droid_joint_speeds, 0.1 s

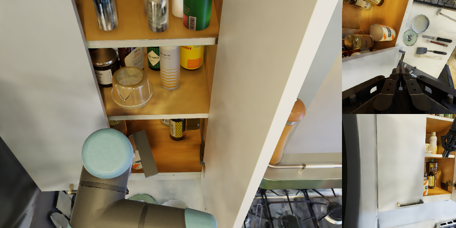R joints -201 -107 64 -69 -79 63, 385 44 841, 43 4 -90, -89 -13 -43, 1. Camera -7 -17 1478, 64 -12 -75, -20 -98 -2

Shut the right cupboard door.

[-0.99, -0.17, -0.16, 0.80, -0.03, -1.48, 0.99]
